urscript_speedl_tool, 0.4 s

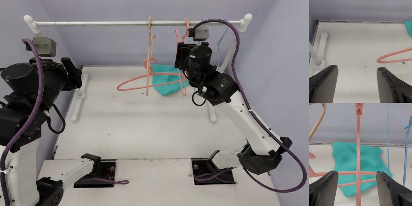R 132 402 472, -4 13 99, 100 -1 4, 44. L -282 376 353, -3 19 98, 100 0 2, 44. Camera 851, 1 86 52, 100 -2 0

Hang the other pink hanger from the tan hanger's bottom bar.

speedl(in_tool([-0.038, -0.009, 0.069, 0.03, 0.05, 0.03]), a=5) # right
rq_move(124) # right
speedl(in_tool([0.005, 0.003, 0.002, 0.00, 0.02, -0.01]), a=5) # left
rq_move(125) # left
